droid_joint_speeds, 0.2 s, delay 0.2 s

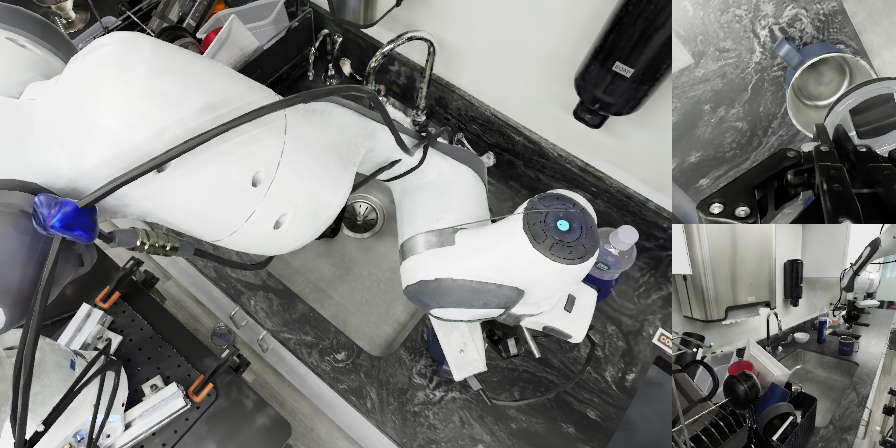R joints -27 25 -16 -112 11 139 -18, 468 -423 169, 5 -3 -100, 54 84 0, 8. Camera 176 -387 899, 34 29 -89, 64 -77 0

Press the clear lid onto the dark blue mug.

[-0.03, -0.01, 0.03, -0.01, 0.02, 0.03, 0.01, 1.00]
